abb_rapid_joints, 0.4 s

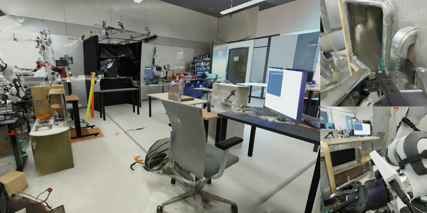R joints -32 38 57 -150 150 124 -23, 408 377 308, 56 81 -18, 82 -57 0, 34. Camera 920 -2489 691, 47 86 -22, 88 -48 0
MoveAbsJ [-32.4,37.8,56.7,-149.9,149.5,124.4,-23.2], vmax, fine, tool0;
g_MoveTo 34.0;

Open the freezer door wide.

MoveAbsJ [-32.6,37.9,56.7,-149.9,149.2,124.2,-23.1], vmax, fine, tool0;
g_MoveTo 30.8;
